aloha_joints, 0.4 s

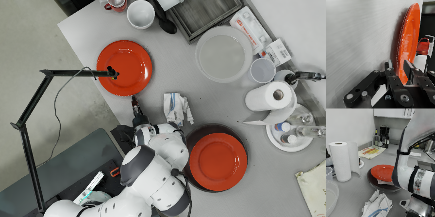R joints 0 58 16 -129 125 129 -105, 368 313 33, 24 83 -50, 14 48 87, 24. Camera 411 138 1473, 3 4 -100, 83 -56 0
[0.007, 1.004, 0.275, -2.256, 2.176, 2.259, -1.840, 0.29]

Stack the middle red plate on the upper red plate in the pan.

[0.024, 1.023, 0.292, -2.221, 2.198, 2.283, -1.836, 0.29]
